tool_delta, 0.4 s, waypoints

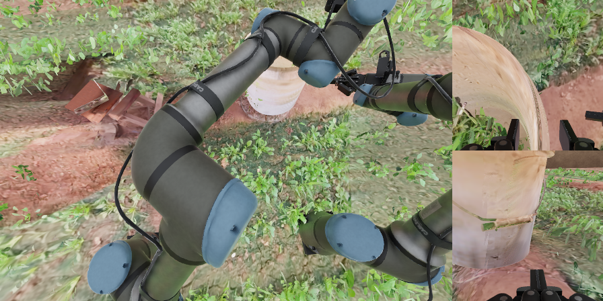R 420 620 554, -89 27 37, 39 0 92, 0. L 300 475 539, 15 83 54, 97 -2 -23, 42. Camera 775, -3 93 37, 100 3 0

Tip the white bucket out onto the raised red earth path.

R500500500500500500499 L498500501500500500458
